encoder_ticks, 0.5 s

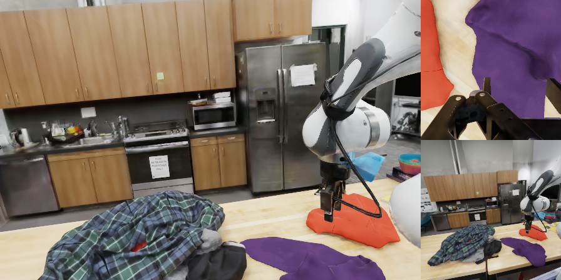R joints -9 -24 4 -167 3 145 -41, 330 -33 172, 0 0 -100, -54 84 0, 67. Camera -207 437 594, 94 -23 -26, -27 -96 -9
1945,1776,2091,144,2081,3695,1579,67

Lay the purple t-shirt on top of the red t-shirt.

1957,1755,2104,141,2090,3684,1602,67
